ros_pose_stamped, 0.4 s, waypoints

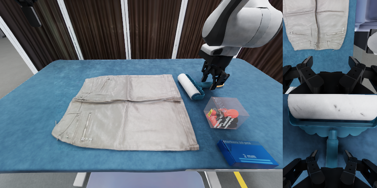R 547 -313 26, -1 2 -100, 98 21 -1, 60. L 331 253 310, 0 1 -100, -100 -3 0, 85. Camera 84 -10 361, 74 4 -67, 5 -100 -1
right_pose: {position: {x: 0.5475, y: -0.3133, z: 0.0264}, orientation: {x: -0.628, y: -0.778, z: -0.005, w: 0.010}}
right_gripper: {position: 0.0598}
left_pose: {position: {x: 0.3306, y: 0.2531, z: 0.3098}, orientation: {x: -0.716, y: 0.698, z: 0.004, w: 0.002}}
left_gripper: {position: 0.0849}

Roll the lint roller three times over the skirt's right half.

right_pose: {position: {x: 0.5500, y: -0.3136, z: 0.0216}, orientation: {x: -0.636, y: -0.772, z: -0.004, w: 0.009}}
right_gripper: {position: 0.0600}
